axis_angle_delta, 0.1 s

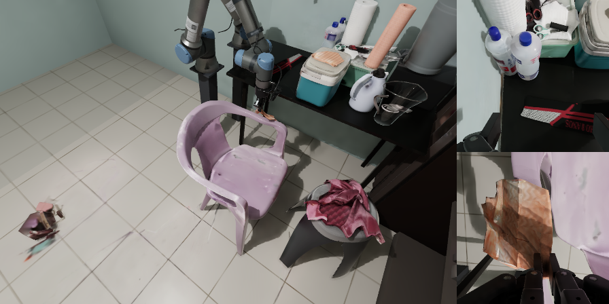R 478 -325 -25, -1 9 -100, 4 -100 -9, 9. L 382 260 433, 50 -1 -87, -3 -100 0, 88. Camera 899 -1224 802, -36 51 -78, 81 58 1

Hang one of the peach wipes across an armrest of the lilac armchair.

right position: 0.3 -1.4 -0.6; rotation: 1.00 0.09 0.00 4.1; gripper: 0.0
